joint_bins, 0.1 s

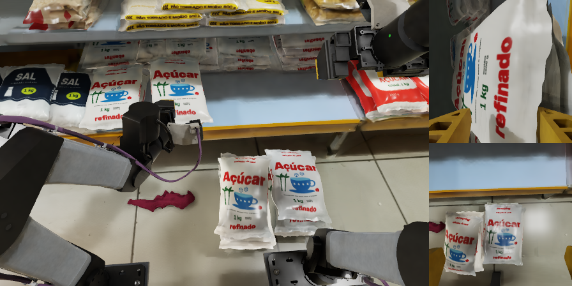R joints -12 76 97 -83 -6 -10, 271 -272 309, 46 1 -89, -1 -100 -1, 93. L joints -26 94 27 43 -8 78, 375 70 88, 87 -28 -40, -43 -2 -90, 46. Camera -49 -7 603, 54 -4 -84, -7 -100 1

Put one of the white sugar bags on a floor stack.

128 128 128 128 128 128 255 128 128 128 128 128 128 0
